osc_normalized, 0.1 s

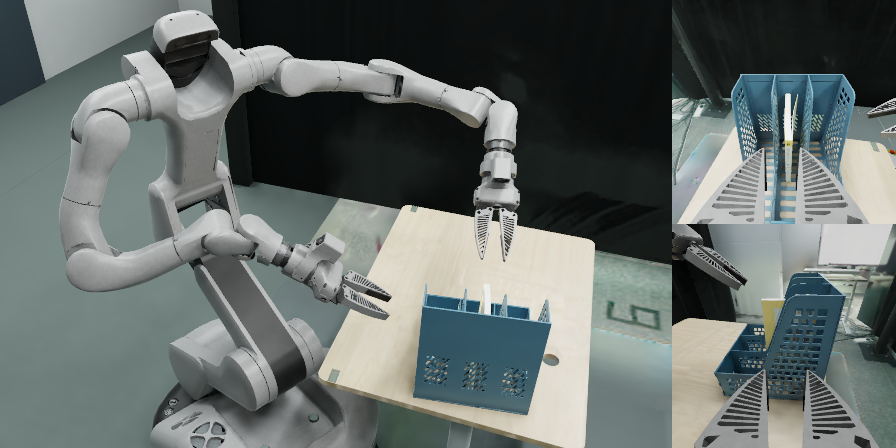R 338 143 191, 66 59 -47, 67 -74 0, 49. L 433 390 270, 51 -59 -63, -76 -65 -1, 41. Base. Camera 1086 -619 1136, -63 53 -56, 64 77 0

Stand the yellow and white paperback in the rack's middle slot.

[0.000, 0.000, 0.000, 0.000, 0.000, 0.000, 0.16, 0.004, 0.000, 0.023, -0.002, -0.012, -0.005, 0.30, 0.000, 0.000, 0.000]
